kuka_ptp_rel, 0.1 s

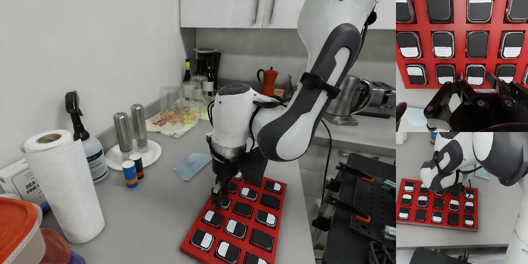R joints 20 33 9 -128 -18 159 31, 456 278 29, 0 0 -100, -23 97 0, 56. Camera 248 645 483, 56 -67 -48, -76 -65 2

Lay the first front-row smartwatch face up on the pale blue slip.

PTP_REL {A1 -0.28, A2 -1.44, A3 0.57, A4 -0.60, A5 0.45, A6 -0.88, A7 -0.15}
GRIP(55.9)
